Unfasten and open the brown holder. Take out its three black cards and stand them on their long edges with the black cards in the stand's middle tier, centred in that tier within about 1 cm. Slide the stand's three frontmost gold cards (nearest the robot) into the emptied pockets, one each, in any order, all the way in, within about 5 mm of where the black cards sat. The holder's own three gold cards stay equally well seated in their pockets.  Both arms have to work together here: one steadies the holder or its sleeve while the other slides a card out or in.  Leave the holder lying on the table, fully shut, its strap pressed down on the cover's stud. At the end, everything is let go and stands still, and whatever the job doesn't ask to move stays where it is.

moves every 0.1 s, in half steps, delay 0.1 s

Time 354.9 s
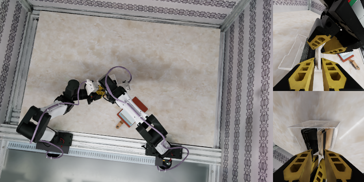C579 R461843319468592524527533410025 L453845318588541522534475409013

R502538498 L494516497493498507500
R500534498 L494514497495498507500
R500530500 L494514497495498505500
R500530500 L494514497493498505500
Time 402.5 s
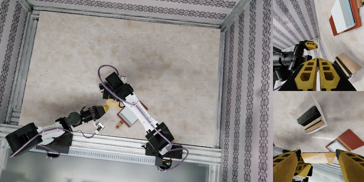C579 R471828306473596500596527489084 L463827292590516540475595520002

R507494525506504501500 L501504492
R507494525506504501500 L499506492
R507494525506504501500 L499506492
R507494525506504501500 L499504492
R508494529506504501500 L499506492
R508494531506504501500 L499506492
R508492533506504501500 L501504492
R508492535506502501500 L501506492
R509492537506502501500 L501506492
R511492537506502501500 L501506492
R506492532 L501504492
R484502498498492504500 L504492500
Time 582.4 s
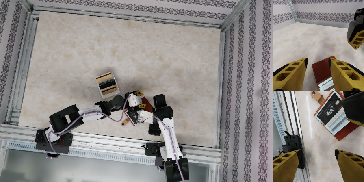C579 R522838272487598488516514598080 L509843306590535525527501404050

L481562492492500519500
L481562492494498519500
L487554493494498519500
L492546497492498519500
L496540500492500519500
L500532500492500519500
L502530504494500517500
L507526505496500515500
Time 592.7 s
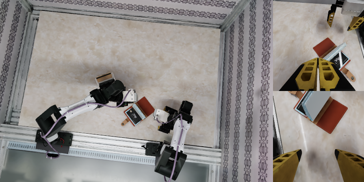C579 R535852278460591512532502595080 L496839307574567500501500400000

R495520495506498513500
R491516491503498510500
R487510490503496508500
R486508488501496506500
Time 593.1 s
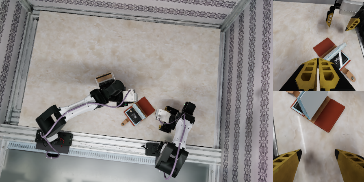C579 R536854278457589515533500595080 L496839307574567500501500400000

R486508488499496506500
R486508486499496506500
R488508487498498504500
R493506491
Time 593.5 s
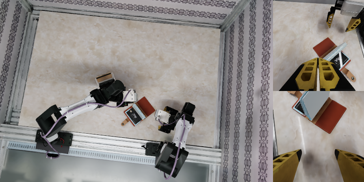C579 R535855278455588515531500595080 L496839307574568500501500400000

R498502496
hold
hold
R494492501496512497513 L479502480508500499500
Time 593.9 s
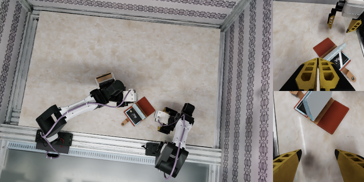C579 R534855277454588514531500595080 L496839307574567500501500400000

R488484499493526491513 L459504461514502496500
R484478500490538487507 L439508445520502496500
R484476498488544483500 L434492437525504493500
R489482495482552484500 L464480448529504486500
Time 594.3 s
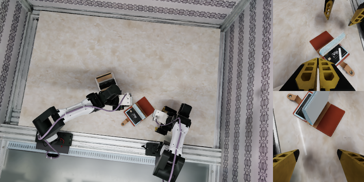C579 R531852277458589519539499592092 L489844301572569502501501400000

R493486491480556482500 L485486459527502487500
R493490491478558483500 L500506470519500490500
R493490491479558480500 L507522471513498494500
R489498495480554482500 L509524475509498495500
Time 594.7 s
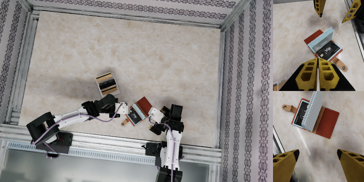C579 R526848277467592522555500584092 L487844294576565505498510401000

R490502499484548482500 L507532477506496497500
R493502505488544483500 L500540480
R503500512496536486500 L494532487502494502500
R506496517500532486500 L495526489
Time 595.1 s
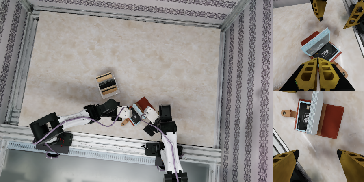C579 R521849275474595516566506574092 L489847291577563507498513401000

R507496521503528488500 L495524489
R501494522505524487500 L492530485
R499492526507522487500 L490534483
R498490531508522487500 L490532483501498506500
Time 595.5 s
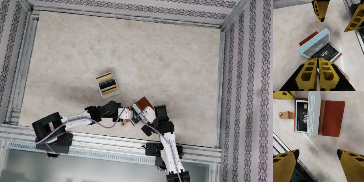C579 R519849274478597514573507568092 L491849290578562508499514401000

R496490533509522489500 L490530485
R502486536511518491500 L488524487
R505484538515516492500 L487520490
R507480537515512492500 L485518492
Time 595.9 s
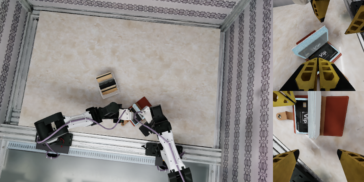C579 R518851273482598511576507564092 L491851288578562507498514401000

R507480537517510494500 L483518492
R506480536517508494500 L483518492
R504480536517506494500 L485516494
R504480532515504494500 L494506497
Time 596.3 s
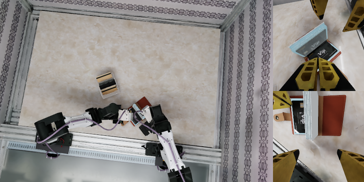C579 R518851274483598513578505562092 L490853288577563508499514401000

R501482526512504497500
R502490514508502499500
R503496506
hold
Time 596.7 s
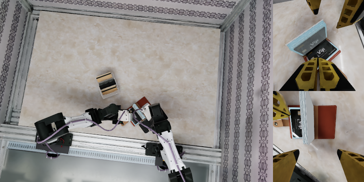C579 R518848278485597519579501561092 L490853287576564508499514401000

hold
hold
R500502496
R500504496
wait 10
L500504500
L502508500
L502512500
L504516502
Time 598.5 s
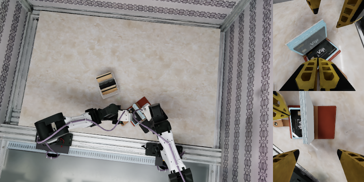C579 R518849278485597519579500561092 L490853287577564508499514401000

L504524502
L502530500
L502536500
L502534500
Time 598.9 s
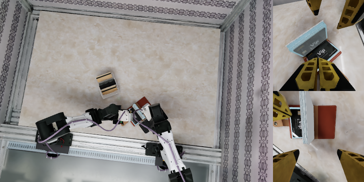C579 R518849278485597519579500561092 L490854287578563508499515401000

L502534500
L502532500
L502528500
L500524500
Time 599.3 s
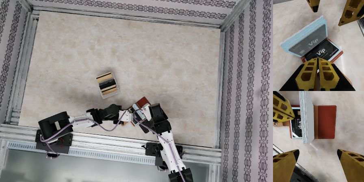C579 R518849278485597519579500561092 L491856287577563508499515401000

L498520500
L498520500
L498520498
L496518498
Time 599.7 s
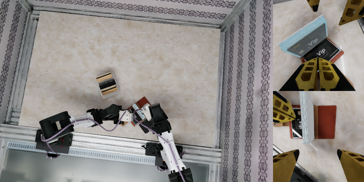C579 R518849278485597519579500561092 L491857288578562508499515401000

L496516498
L494516499
L492516497497500506500
L500500500500500500500
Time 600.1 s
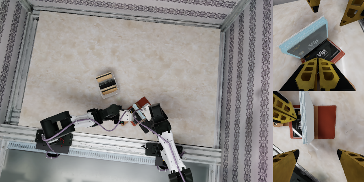C579 R518849278485597519579500561092 L492857288579561509499515401000

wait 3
R493500511 L498502500
R487500522 L498506500
R482500532 L498508500498500502500
R477496539 L496510498
R480488537 L494510499
